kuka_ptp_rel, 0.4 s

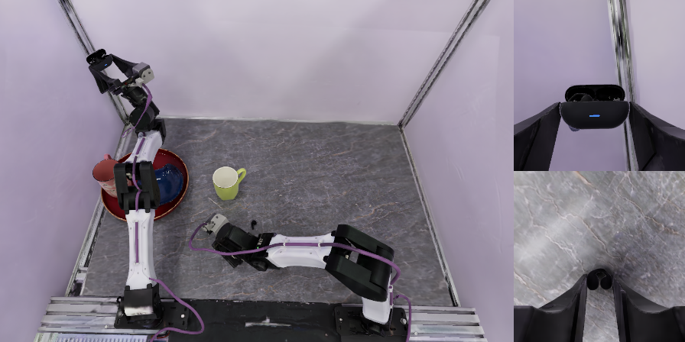R joints 67 112 63 -3 9 10, 185 104 19, 36 52 -78, 81 -58 -1, 25. L joints 6 156 135 82 -27 49, 619 477 375, 38 51 77, 86 -49 -11, 68. Camera -101 24 939, 54 0 -84, 2 -100 1

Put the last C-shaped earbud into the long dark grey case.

R: PTP_REL {A1 5.43, A2 -3.17, A3 -3.24, A4 -6.22, A5 11.18, A6 17.64}
R: GRIP(18.5)
L: GRIP(45.1)
